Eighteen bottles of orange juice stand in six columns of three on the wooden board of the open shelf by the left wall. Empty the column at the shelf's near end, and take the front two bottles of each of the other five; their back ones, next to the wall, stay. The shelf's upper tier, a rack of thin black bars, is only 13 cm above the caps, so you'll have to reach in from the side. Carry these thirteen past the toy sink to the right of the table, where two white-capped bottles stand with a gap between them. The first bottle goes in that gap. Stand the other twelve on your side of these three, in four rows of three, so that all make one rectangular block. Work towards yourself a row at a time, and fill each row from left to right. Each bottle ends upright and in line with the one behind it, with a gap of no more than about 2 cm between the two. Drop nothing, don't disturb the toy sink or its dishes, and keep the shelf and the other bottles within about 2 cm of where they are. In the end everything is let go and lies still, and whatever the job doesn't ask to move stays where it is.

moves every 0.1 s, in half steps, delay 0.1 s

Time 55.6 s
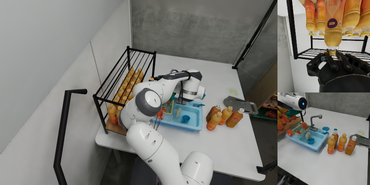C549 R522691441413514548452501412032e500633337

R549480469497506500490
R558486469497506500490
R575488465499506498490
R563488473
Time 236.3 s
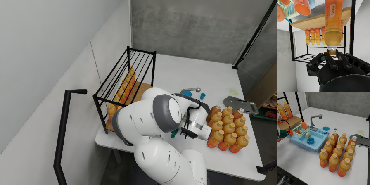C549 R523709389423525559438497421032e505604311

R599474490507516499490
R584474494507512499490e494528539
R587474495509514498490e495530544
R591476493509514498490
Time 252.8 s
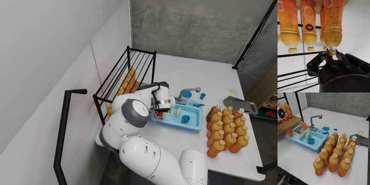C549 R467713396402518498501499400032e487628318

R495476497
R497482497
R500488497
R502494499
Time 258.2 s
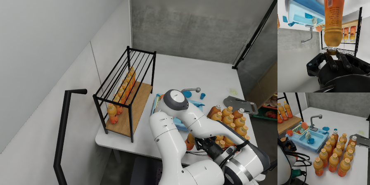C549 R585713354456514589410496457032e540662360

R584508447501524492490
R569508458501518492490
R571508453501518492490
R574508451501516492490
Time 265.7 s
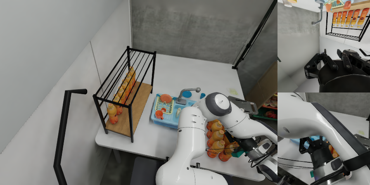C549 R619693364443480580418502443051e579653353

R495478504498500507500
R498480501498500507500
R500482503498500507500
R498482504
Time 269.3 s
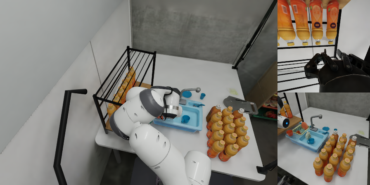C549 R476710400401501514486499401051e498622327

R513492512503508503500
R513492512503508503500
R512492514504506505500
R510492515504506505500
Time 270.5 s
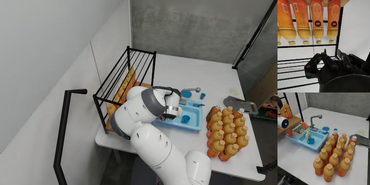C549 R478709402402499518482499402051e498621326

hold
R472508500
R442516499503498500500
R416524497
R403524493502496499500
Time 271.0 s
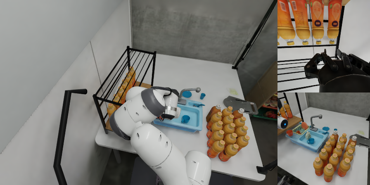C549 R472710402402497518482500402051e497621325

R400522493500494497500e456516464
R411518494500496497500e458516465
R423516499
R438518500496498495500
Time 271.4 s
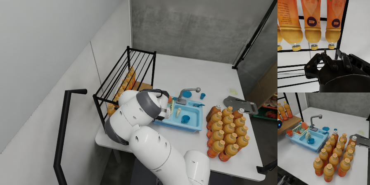C549 R457711402401496516484502401051e494622322

R459516501495498494500
R469514503495498494500
R474514504495498497500
R476512502495498497500e474520485
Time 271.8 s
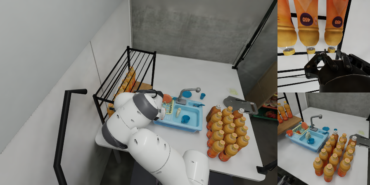C549 R452711402401497516484503401051e492622320

R477514501495498497500e473520484
R483516499493498495500
R490520498495498494500
R496520498495498494500
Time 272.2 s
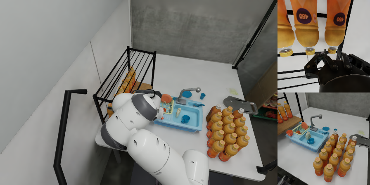C549 R450711402401496516484502401051e491623319

R499520498495498494500
R499518498495498494500
R497518497495498494500
R497516497496498495460
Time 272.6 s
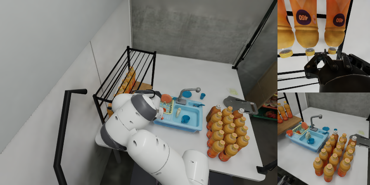C549 R450712402401497516484501401051e490623319

R497512497499498496460
R499506498500498497460
R500502500500498500461
R502500499500498500467
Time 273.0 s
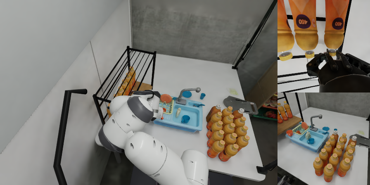C549 R449713402401499515485500401032e489625318

R502500499500500500467
R502500499500500500467
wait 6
R504484499
R506468498
R506468498
R503468497
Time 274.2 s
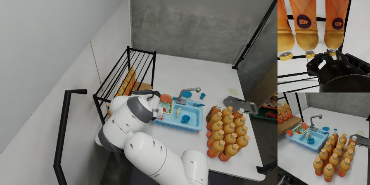C549 R450713402401500515485501401032e488625317

R502468499
R499468498
R499468498
R497470500500502506490
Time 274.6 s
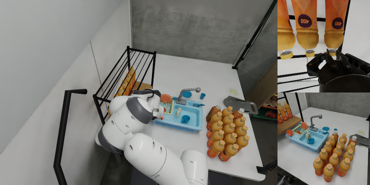C549 R450712402401501514486501401032e489624317

R497474500
R497482500
R500492500
hold
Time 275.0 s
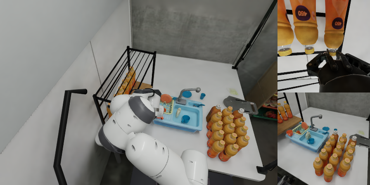C549 R450709402401499515485500401032e490622316

hold
R498506501
R498504501
R498504501
R527504501
R558502501
R579500501501502502490
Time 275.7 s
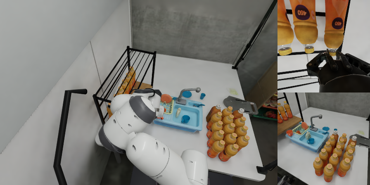C549 R453709402401500516484499401032e491621317

R599494503503504503490
R607492499504506505490
R607492496505506503490
R580494493505504503490
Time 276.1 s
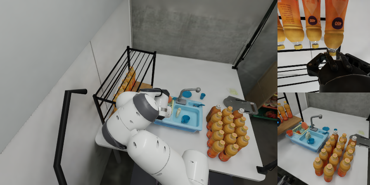C549 R466709403402500520480498402032e493621320

R579494491507504502490e498522520
R579494488507504502490e496526519
R591494486507506502490
R575498489507504502490
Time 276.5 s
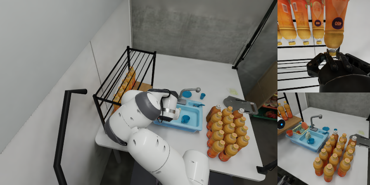C549 R477708402403500524476498403032e495621322

R581496487507506502490
R585494486507508502490
R595490482507510502490e501528526
R578490484507508502490e495530522
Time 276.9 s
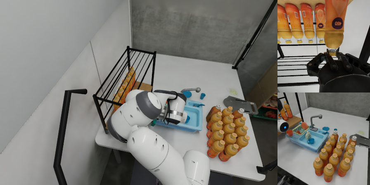C549 R489709400404500530470498405032e496623325

R580492480507510502490
R582494476508512501490
R592494472508514501490
R576490478508510501490e495536525
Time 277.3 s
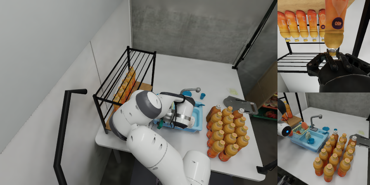C549 R500709397407500536464498407032e496625327

R580490474508512501490e496540527
R582490470508514501490
R592492467508516501490
R576490475508514501490
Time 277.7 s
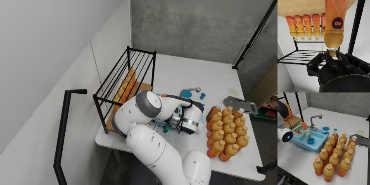C549 R511710393410500543457497410032e497628331

R580488474510516499490e500550531
R582486470510516499490e500554534
R591486462510518499490
R576488470509514498490
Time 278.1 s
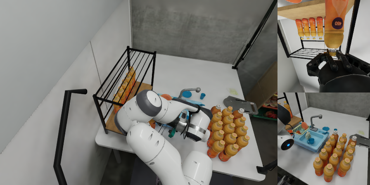C549 R523710387415500552448496415032e499632335

R582488470510516497490
R585484470512518498490e515562542
R594482465512520498490e522568547
R578484471510516497490
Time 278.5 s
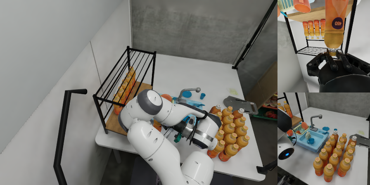C549 R534710382420500560440497420032e502637340

R582486470507516496490
R586484469509518495490
R594480465510520497490e541574549
R579480473510516497490e533570543
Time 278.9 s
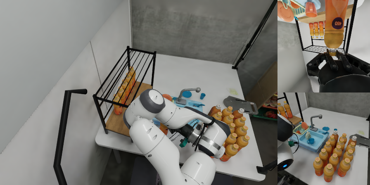C549 R545710378426500568432497426032e506643345

R582482467510516497490
R585486465507518496490
R593486461506520498490
R578486468506516498490
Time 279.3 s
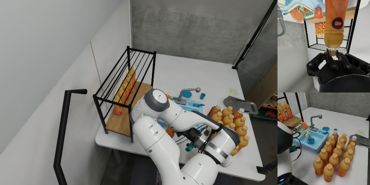C549 R556709373433500575425497433032e513649351

R580484464507518496490
R581484460507518496490
R588484455507522496490e578568536
R571486461507516496490
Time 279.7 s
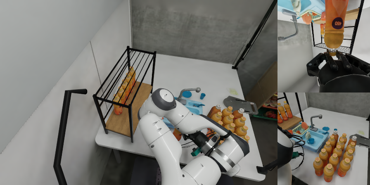C549 R567709368442500581419497442032e522655356

R573490456506518495490
R575492452505520496490
R583494446505522496490
R568492456507518496490
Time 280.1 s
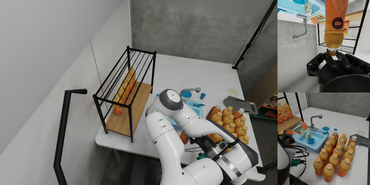C549 R576709363450501587413498450032e531659358

R571494451507520496490
R571496448507520496490
R579498441506522495490
R564496451506518495490
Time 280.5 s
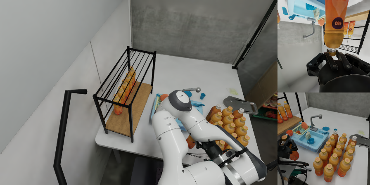C549 R586710357461500592408497461032e543663360

R567498449508518494490
R567502446508518494490
R575504440508520494490
R561502451506514495490
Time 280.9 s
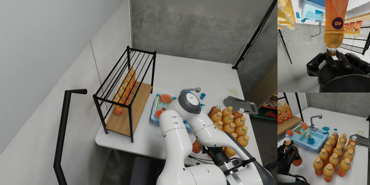C549 R596711350472500596404497473032e554667360

R565502447506514495490
R569504445506514495490
R573506438506516492490
R558504448506512495490
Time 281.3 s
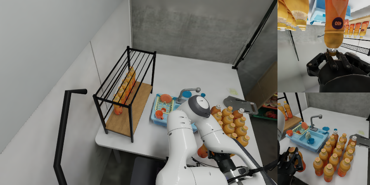C549 R607713342484501599401498484032e567671358

R563506447506512495490
R565506447506510495490
R574508442506510495490
R561506451506508495490
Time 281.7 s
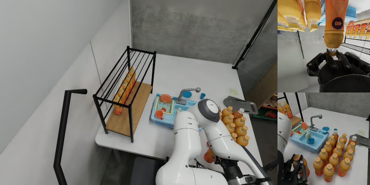C549 R616715335491500600400499491032e578673354

R568508453505508496490
R573508454505506496490
R583512453503506497490
R571510461503506497490
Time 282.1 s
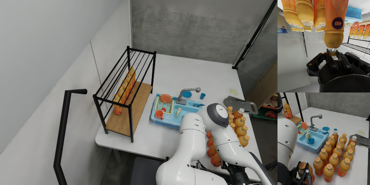C549 R626717330496499600400500496032e587674350

R578510463e565500459
R584510466502504499490
R595510467500504500490
R579502473
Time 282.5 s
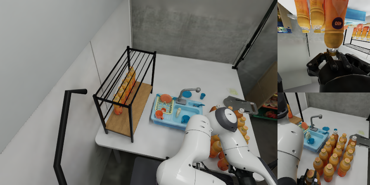C549 R635721326499500600400501499032e594674346

R584500479
R590500482504504502490
R601504486505504503490e559464452
R583498487507504502490e550464457
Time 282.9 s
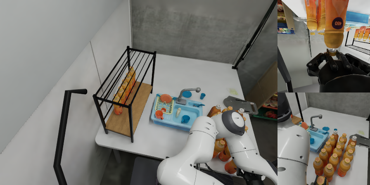C549 R648724324500502600400501500032e601672341

R586500496507504502490
R588504505507504502490
R590512510507502502490
R581522531508502504490
